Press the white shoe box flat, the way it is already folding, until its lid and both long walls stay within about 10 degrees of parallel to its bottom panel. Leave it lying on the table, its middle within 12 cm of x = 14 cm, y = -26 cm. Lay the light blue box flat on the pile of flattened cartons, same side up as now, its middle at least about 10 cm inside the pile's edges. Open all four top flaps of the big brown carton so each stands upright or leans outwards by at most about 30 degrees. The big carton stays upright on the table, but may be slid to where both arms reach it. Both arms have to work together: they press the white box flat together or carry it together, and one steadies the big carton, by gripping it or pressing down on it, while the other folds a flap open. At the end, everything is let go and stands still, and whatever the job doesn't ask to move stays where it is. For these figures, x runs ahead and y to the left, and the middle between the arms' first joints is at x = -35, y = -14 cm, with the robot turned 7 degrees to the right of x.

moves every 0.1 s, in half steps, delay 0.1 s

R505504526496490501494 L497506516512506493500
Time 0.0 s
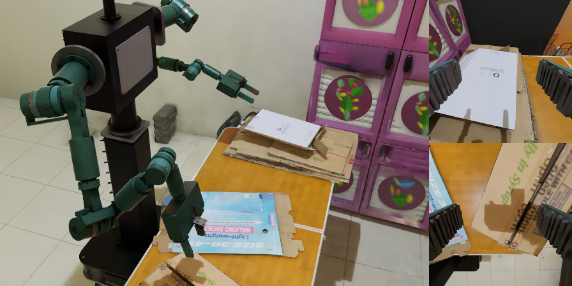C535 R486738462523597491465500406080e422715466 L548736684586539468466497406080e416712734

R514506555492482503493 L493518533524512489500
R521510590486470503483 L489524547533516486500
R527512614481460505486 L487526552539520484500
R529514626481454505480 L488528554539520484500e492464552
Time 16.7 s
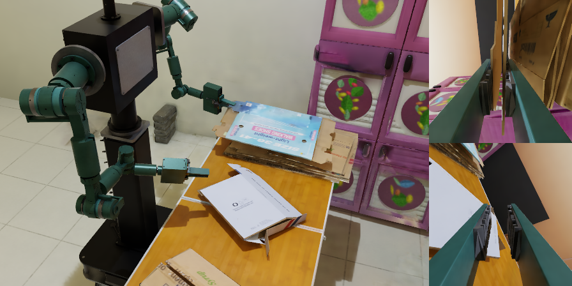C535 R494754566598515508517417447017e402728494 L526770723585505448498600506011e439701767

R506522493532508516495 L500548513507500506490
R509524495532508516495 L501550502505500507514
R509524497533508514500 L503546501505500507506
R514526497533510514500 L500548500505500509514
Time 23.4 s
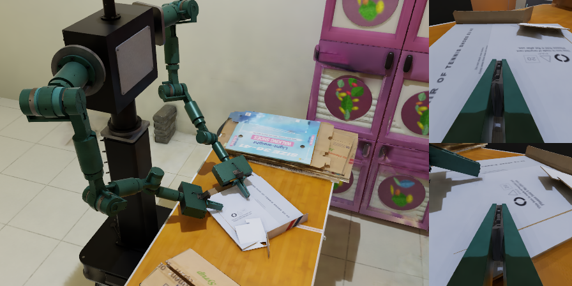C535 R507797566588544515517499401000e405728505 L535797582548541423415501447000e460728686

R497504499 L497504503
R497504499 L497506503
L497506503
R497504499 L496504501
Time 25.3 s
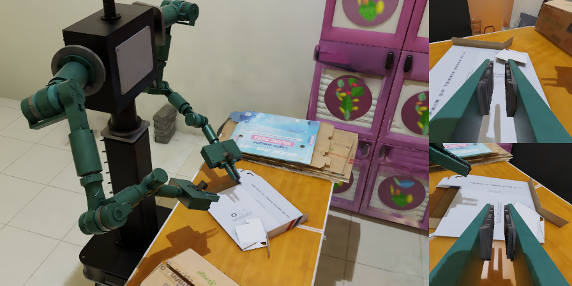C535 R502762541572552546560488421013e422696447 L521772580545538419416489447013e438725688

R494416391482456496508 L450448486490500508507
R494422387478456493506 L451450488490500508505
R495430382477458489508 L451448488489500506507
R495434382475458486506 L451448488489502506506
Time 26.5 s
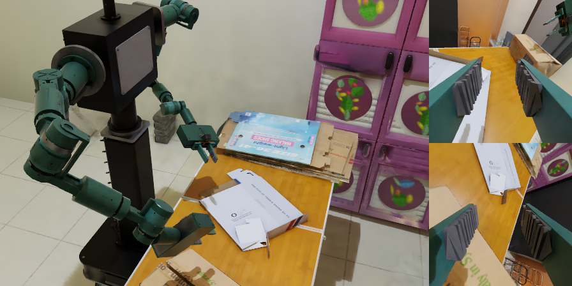C535 R493735465546565560573434515048e412634422 L497745573541527413419467452035e424720696

R485502380475472467509 Le512506510
R485504390476476470506 Le515508512
R491520424482484481500
R496536459491490488500
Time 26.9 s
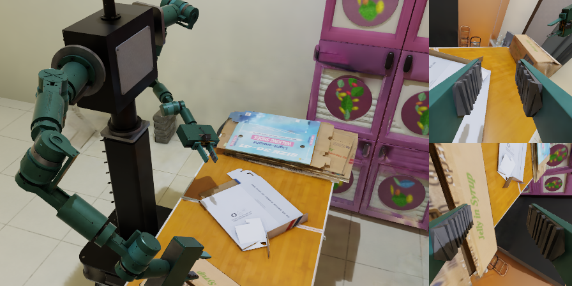C535 R490736440550565557550425542058e408639421 L497745573541527413419467452035e425721697

R502548489496494495500
R503554503
R501532504
R499508503 Le509506507
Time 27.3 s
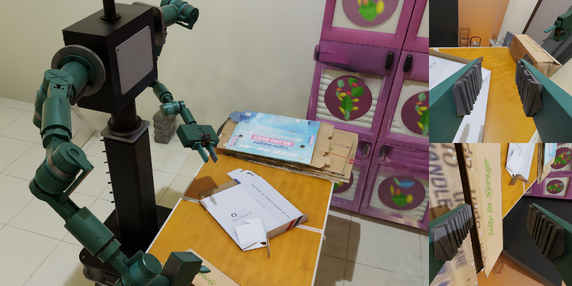C535 R490747438549565558547424546058e413645422 L497745573541527413419467452035e426721698

Le509504507
hold
hold
hold
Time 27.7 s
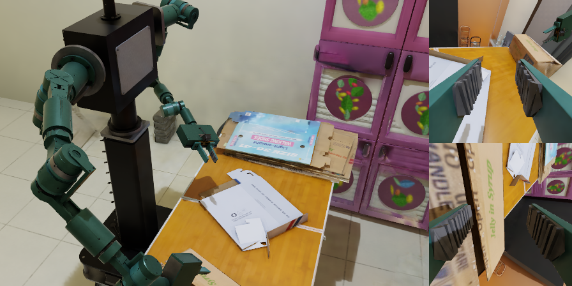C535 R490746438550565557546424546058e414646422 L497745573541527413419467452035e427722698

R503518501
R506536504
R507542506
R505542507
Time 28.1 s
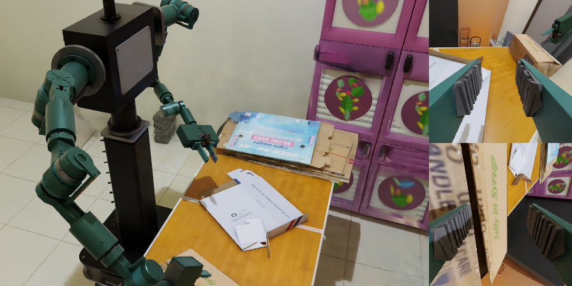C535 R491751438550565557546424546058e416649423 L497745573541527413419467452035e427722698

R514536516
R522530524
R524522525
R524520523
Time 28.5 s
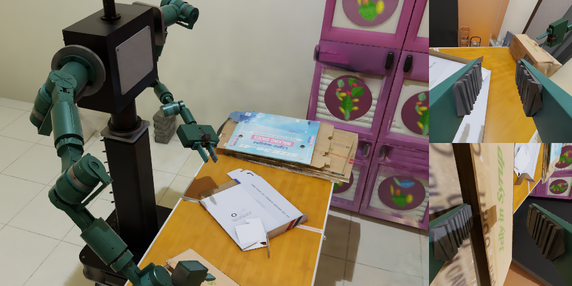C535 R495758441550565557546424546058e420655425 L497745573541527413419467452035e427722698

R518500519505500496500
R513482517510500492500
R509476512509500490460
R510476511509500490460
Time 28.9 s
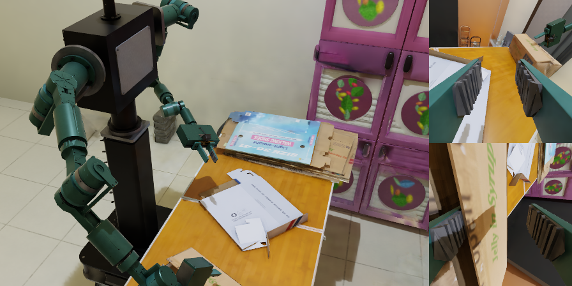C535 R499756446553560560542420542050e422658426 L497745573541527413419467452035e427722698

R506486504506500493460
R501496502502500499462
R500500500500500500474
R500500500500500500485
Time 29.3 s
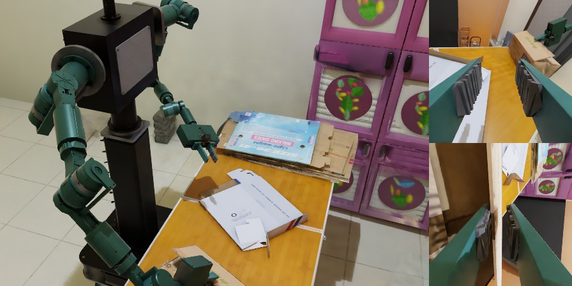C535 R499755446554557562540418541011e421659426 L497745573541527413419467452035e427722698

hold
hold
hold
hold
R502490518492502512497
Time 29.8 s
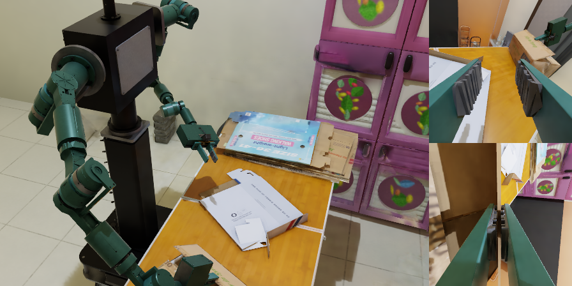C535 R500754446555556562539417540005e421657426 L497745573541527413419467452035e427722698

R505478537480504522497
R510466550472506527497
R508466557467506531497
R513468564467504531497
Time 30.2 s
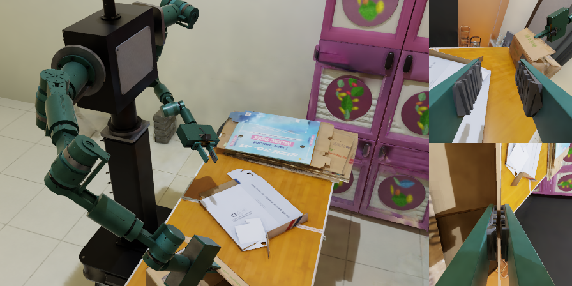C535 R501750454545574549557433549005e423640426 L497745573541527413419467452035e427722698

R521468569467500531497
R527470578467500531497 Le512506508
R520478578468500533497 Le514508510
R523482581469500533497
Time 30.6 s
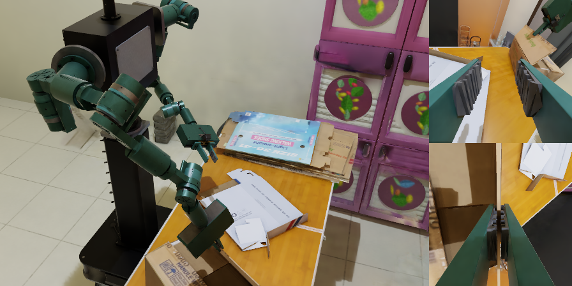C535 R503746469524593528574464557005e446617446 L497745573541527413419466452035e428722699

R521488586470504534497
R522494590471504536497 L489498481
R521498592473504538497 L478496459501500497500
R516504594475504537497 L469494439
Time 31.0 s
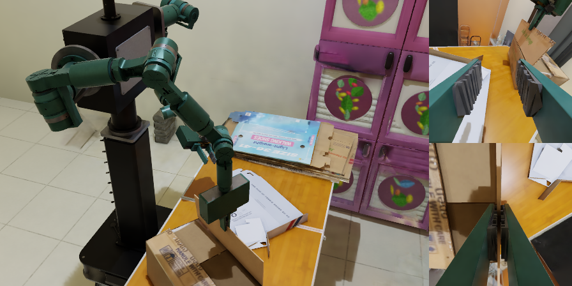C535 R508743487499600506582498557005e467612482 L495745571541528413419468452035e428722697

R514508595477506536497 L463492428500500496500
R510512579481504530497 L467490427503500490500
R510514567487502522497 L470492426502500495500
R501508538494502513497 L492498437e570512459
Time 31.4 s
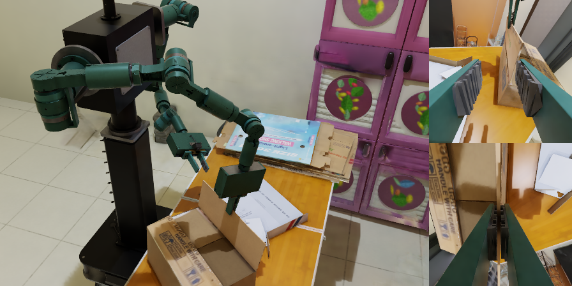C535 R512744503475596491582526550005e475627506 L488744556541528413419469451035e434723688

R500502511 L510504447e569510462
L518508451
L525510452
Re500498487 L523512459499500498464e562498465
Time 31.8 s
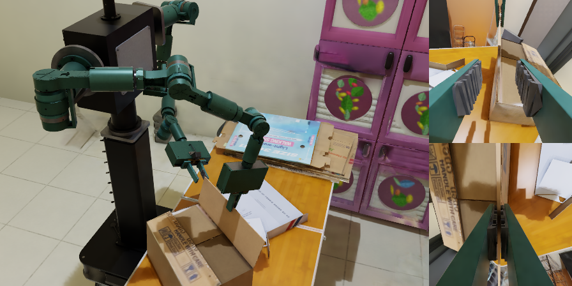C535 R512745507472595490582530549004e476633510 L489747544541529413418470451035e446724680

Re500498487 L520506461499502496464
L514504480499500496474
L505500496499500498485
hold
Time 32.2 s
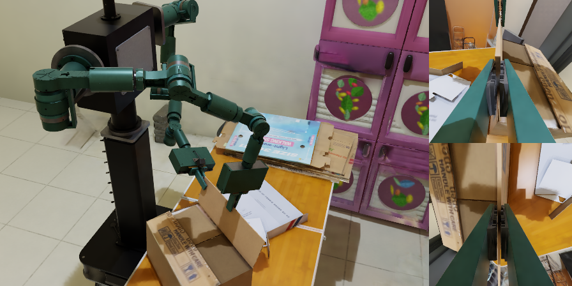C535 R512745507472595490582530549005e476634509 L492748538542528414418472451004e454723673

hold
hold
hold
hold
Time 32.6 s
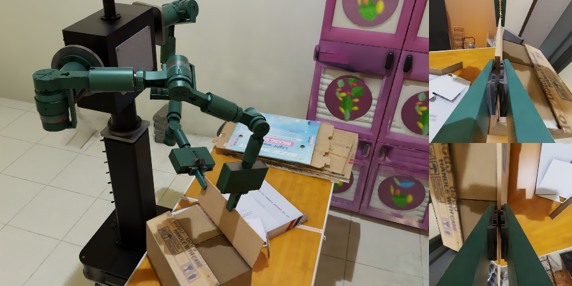C535 R512745507472595490582530549004e476634508 L492748538541528413418471451004e454723673

hold
hold
R497500499500500500525
R500500500500500500525
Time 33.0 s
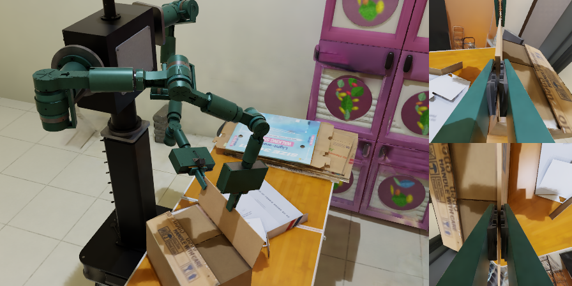C535 R512745507472595490582530549008e476634508 L492748538541528413418471451004e454723674

R502500499499500498518
R500500500500500500507
R498500501
hold
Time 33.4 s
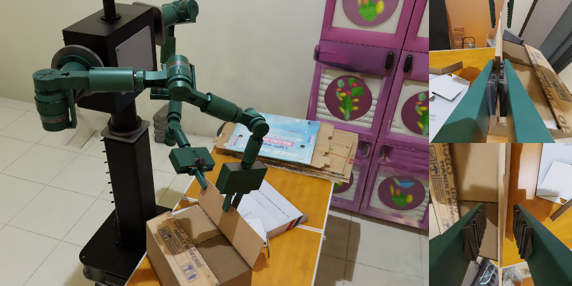C535 R512745507471595490582530549029e476634508 L492748538541528413418471451004e454723674

hold
R509474501
R515448505
R512444504
